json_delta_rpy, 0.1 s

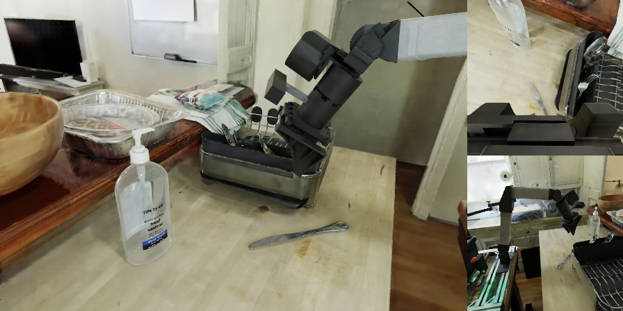R 432 8 182, 48 4 -87, 29 -95 12, 46. Camera 319 549 458, 39 -81 -44, -89 -45 3

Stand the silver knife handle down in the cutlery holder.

{"arm": {"position": {"x": 4.8, "y": 1.3, "z": -13.7}, "rotation": {"roll": -0.9, "pitch": 2.6, "yaw": 2.6}, "grip": 0.62}}
